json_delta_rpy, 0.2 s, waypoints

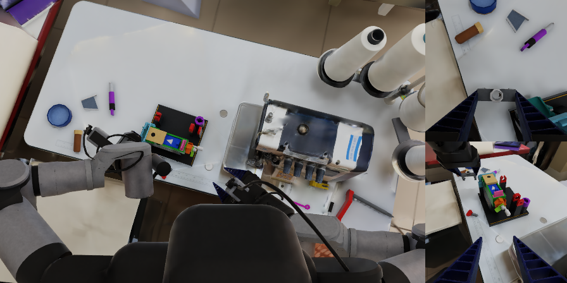R 233 -24 141, 55 67 -50, 79 -61 5, 50. L 331 278 80, 36 42 -83, 81 -58 7, 58. Camera 145 -1 1159, 18 0 -98, 0 -100 0

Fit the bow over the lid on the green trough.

{"right": {"position": {"x": -1.6, "y": -4.5, "z": -0.6}, "rotation": {"roll": 0.8, "pitch": -1.2, "yaw": -1.6}, "grip": 0.50}, "left": {"position": {"x": 5.9, "y": -10.6, "z": 12.9}, "rotation": {"roll": -0.3, "pitch": -1.0, "yaw": 1.5}, "grip": 0.16}}
